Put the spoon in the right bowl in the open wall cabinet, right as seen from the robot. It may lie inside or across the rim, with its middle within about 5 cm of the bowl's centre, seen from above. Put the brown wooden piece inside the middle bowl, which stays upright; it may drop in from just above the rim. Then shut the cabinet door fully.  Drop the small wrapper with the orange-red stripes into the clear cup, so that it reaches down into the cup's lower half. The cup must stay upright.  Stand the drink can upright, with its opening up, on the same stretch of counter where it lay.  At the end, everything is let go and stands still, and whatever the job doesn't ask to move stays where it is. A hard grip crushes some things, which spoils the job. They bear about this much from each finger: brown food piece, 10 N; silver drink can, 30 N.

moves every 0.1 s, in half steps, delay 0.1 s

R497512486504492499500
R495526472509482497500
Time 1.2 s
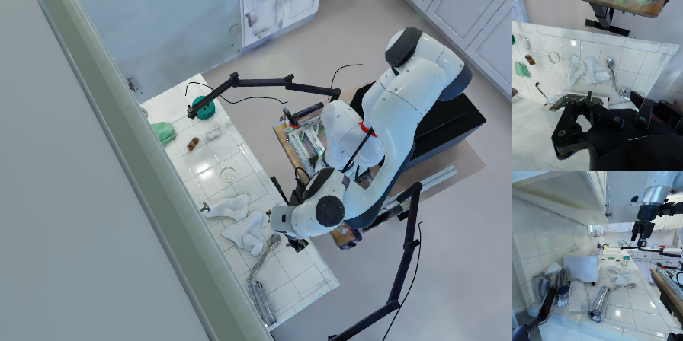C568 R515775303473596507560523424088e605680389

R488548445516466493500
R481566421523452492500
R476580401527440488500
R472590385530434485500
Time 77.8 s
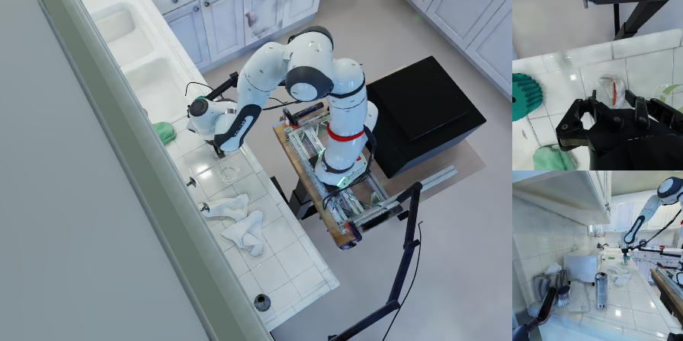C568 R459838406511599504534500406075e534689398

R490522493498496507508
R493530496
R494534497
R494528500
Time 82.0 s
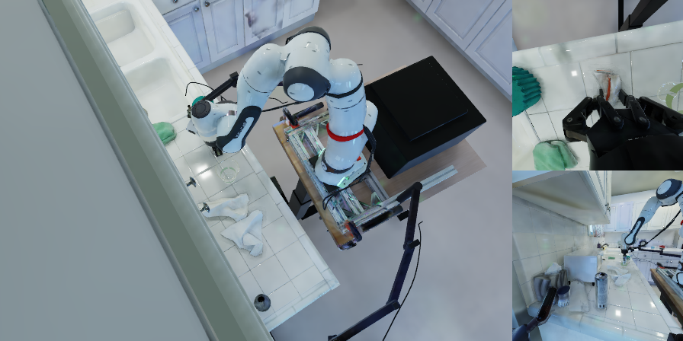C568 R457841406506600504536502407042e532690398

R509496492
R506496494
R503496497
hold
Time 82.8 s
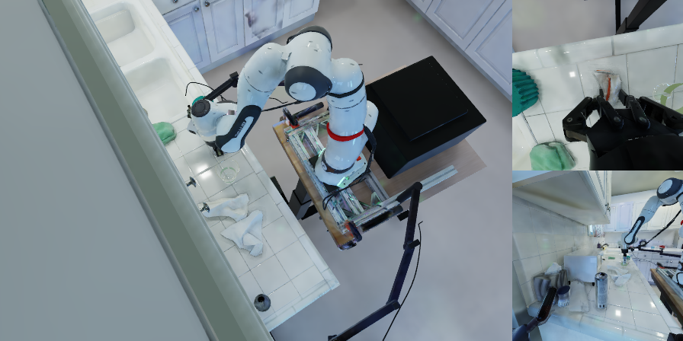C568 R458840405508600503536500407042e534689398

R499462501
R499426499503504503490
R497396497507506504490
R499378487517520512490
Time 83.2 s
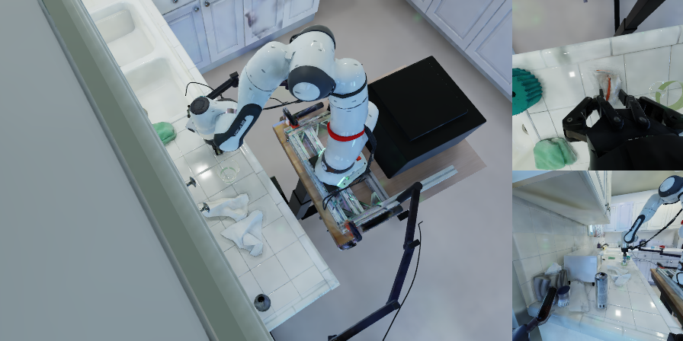C568 R458835404508600502535499406042e537687396

R502370479524530519490
R506384469532544524490
R508398462538554530490
R508410462541558533490
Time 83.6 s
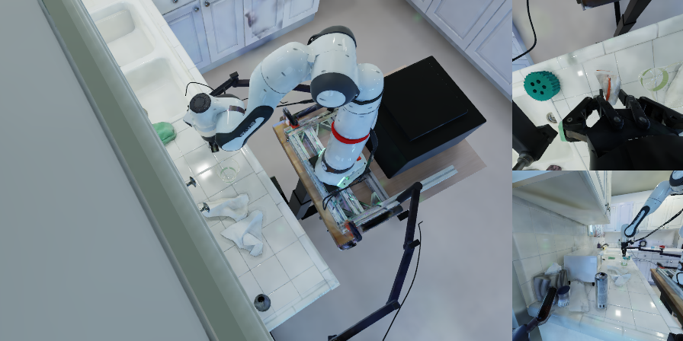C568 R456817402501599512521511403042e548680387

R505418462542562535490
R505424462539562540490
R502428462538562544490
R503436460530558551490
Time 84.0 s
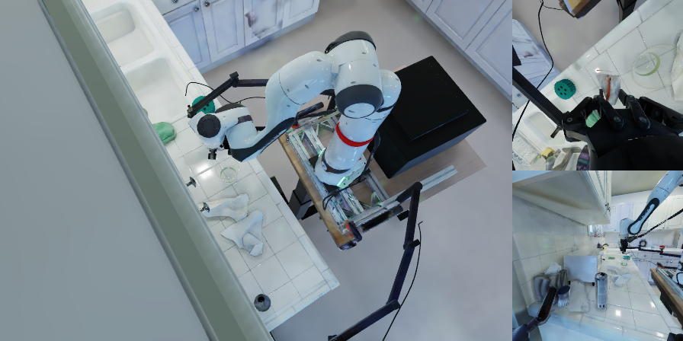C568 R457806395492594532490532406042e560677379

R505442459527556557490
R512450458523552561490
R515458455519548565490
R519468454515544570490
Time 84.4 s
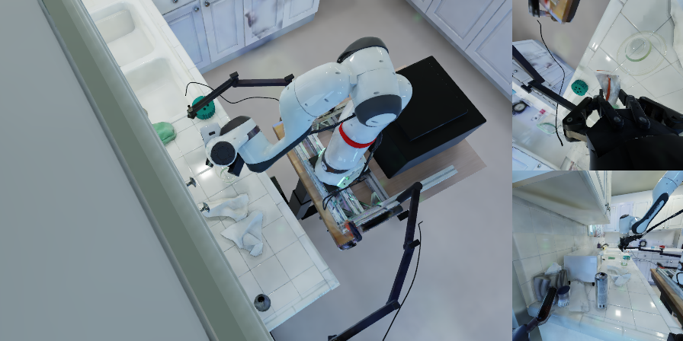C568 R459799389481585549456537418042e568676372

R520474452510540574490
R522480454507536574490
R520482452506532575490
R515484458505526565490
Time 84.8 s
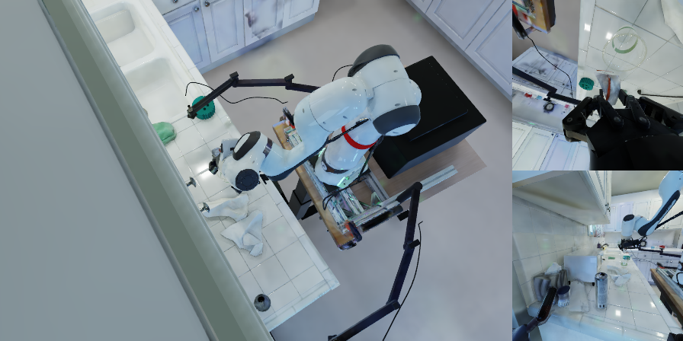C568 R463796383466572560430523432042e576676367

R509486461502520557490
R499488473499510537490
R490490479498504524490
R485492484497500514490
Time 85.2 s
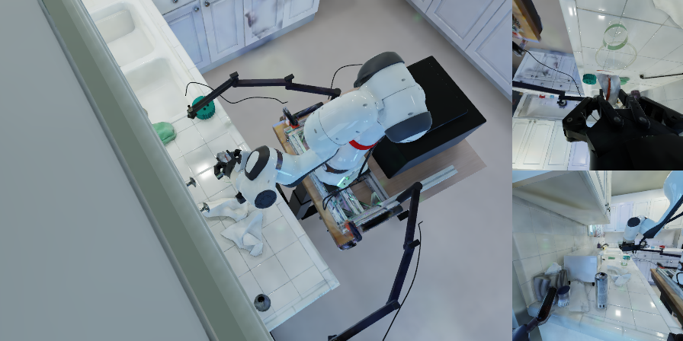C568 R467795379457561567420508441042e580677363

R483494486497498511490
R483496483496496510490
R483496483496496510490
R486498483496496507490
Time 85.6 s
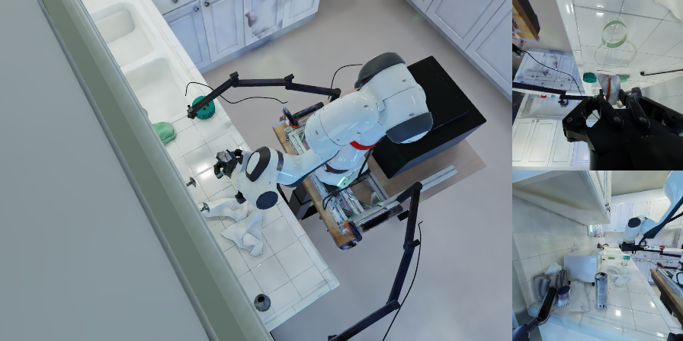C568 R466794379456559567419506442042e580677362

R487500484496496504490
R490502487
R493502490
R497502494
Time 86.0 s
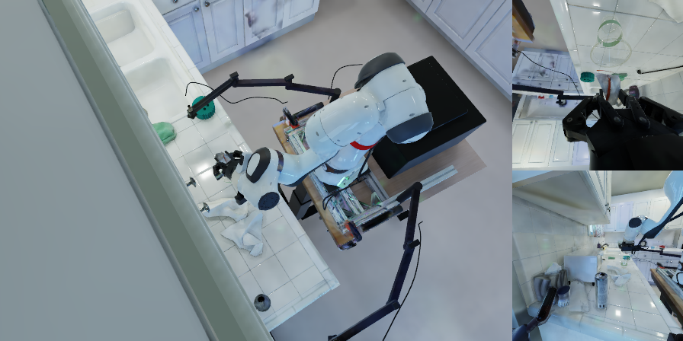C568 R465794378453559566420503441042e580677362

R497502497
hold
hold
hold
R501504501
R501504501
R501504501
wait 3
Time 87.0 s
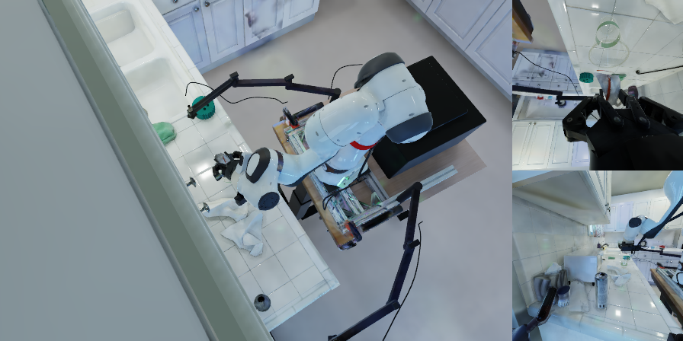C568 R465794377453559565420502440042e580677362

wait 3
R500510500504500501490
R500522500507500504490
R501544499513502507490
R504560496517502512490
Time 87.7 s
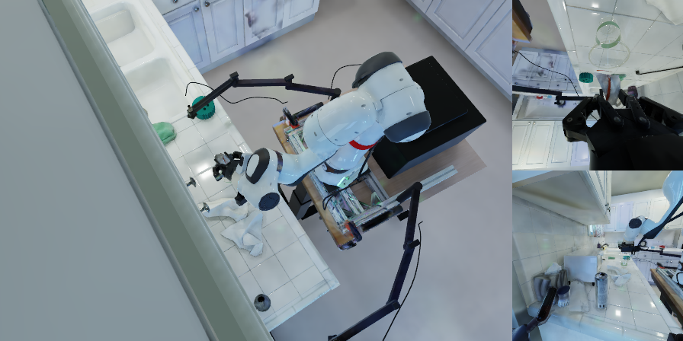C568 R465796378452558566420503440042e577677363

R502572490518502513490
R499578484518502513490
R496572484514504512490
R495568483510504510490
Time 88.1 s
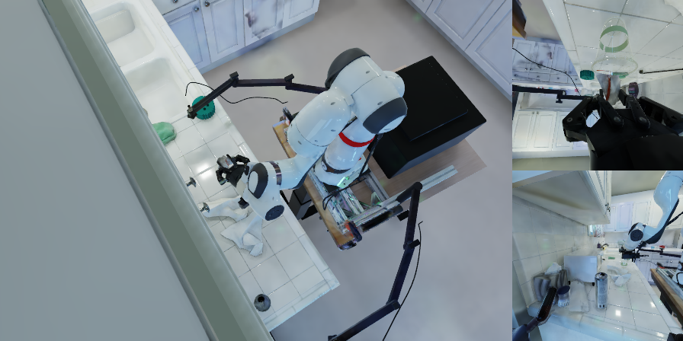C568 R466802378449548571420505440042e564677368

R495548483504504507490
R497528483
R497510486501502504516
R497496491503500503516
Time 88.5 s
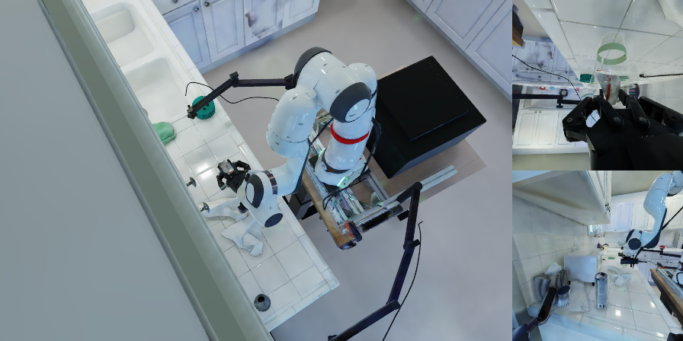C568 R466812377449545573419504441042e544681376

R499490493504500504516
R499488496504500504510
R501492496
R501496499
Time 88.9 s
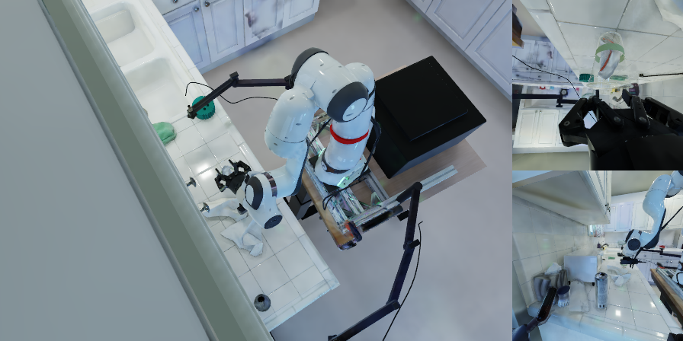C568 R465811376448543574419504441058e543682376

hold
hold
R503502503
hold
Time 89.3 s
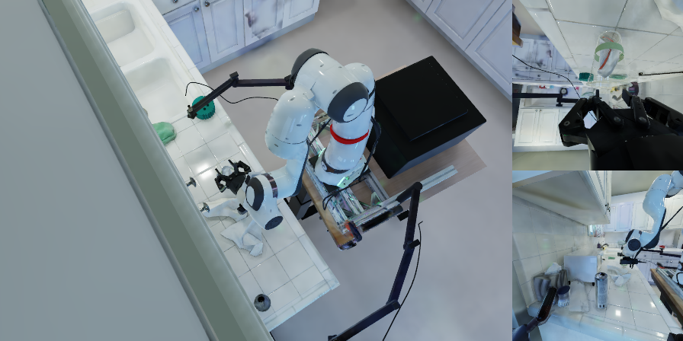C568 R465811376448542574419504441058e543682376

hold
R509486492
R513468485
R523440469497500497531
R529412455494498494531
R533388445487494490529
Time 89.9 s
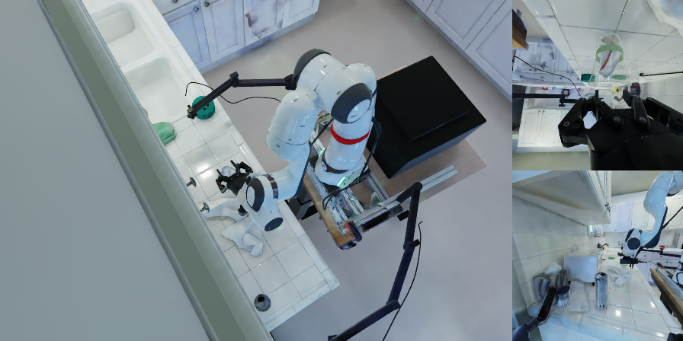C568 R468809374451545574418503443065e548681374

R536370445482492487519
R533374459482490490510
R526382472483490494500
R517416492490490498500
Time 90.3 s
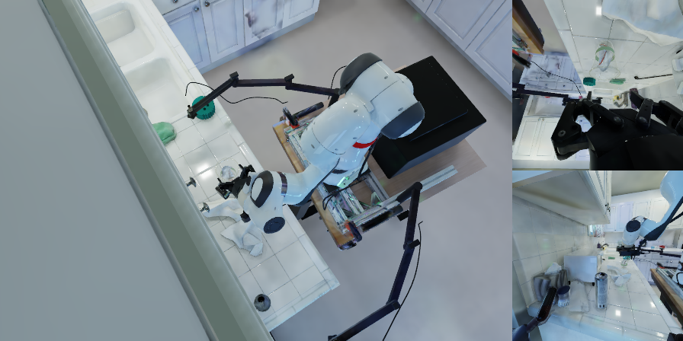C568 R472799365457557570417505444089e572677364

R511454503496492499500
R510482510499492499500
R507498510499494496500
R506502509500496494500
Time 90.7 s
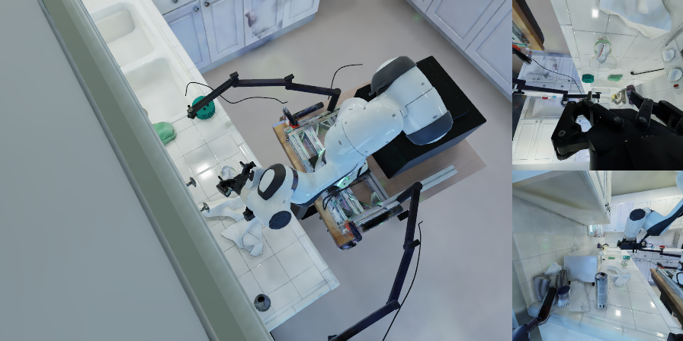C568 R474789363454559566418502442089e590678361

R504500507500496494500
R501498504
R501496504
R501496504
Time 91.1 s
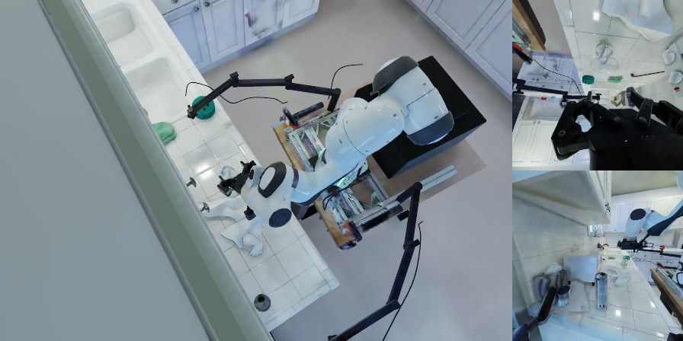C568 R474789363455561565419503441089e591678361

R500496503
hold
hold
hold
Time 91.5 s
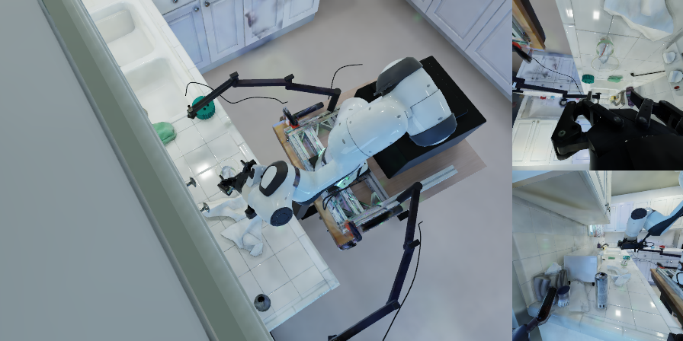C568 R474788364454560565420503441089e593679361

hold
hold
R500504497
R500504497
R500504497
R500504497
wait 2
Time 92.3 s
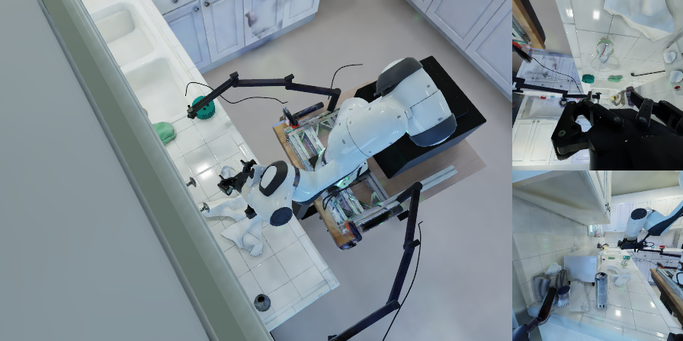C568 R474788364454560565420504441089e593679361

hold
hold
hold
hold
hold
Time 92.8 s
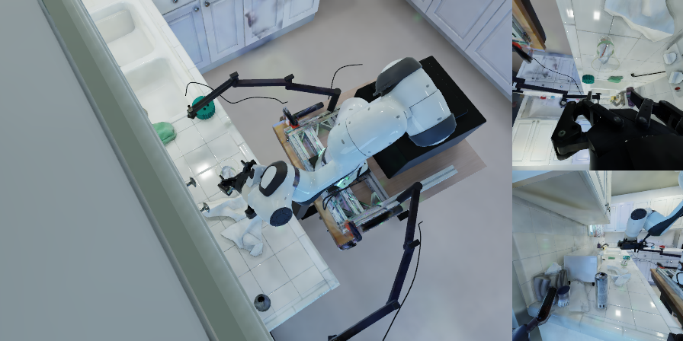C568 R474789364455561565420504441089e592679361

R497498500
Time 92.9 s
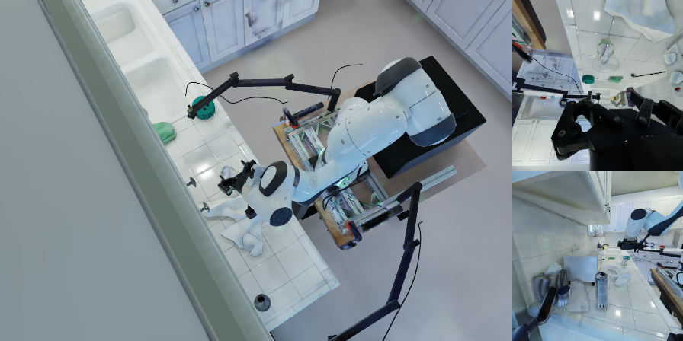C568 R475789364455561565420504441089e592679361

done
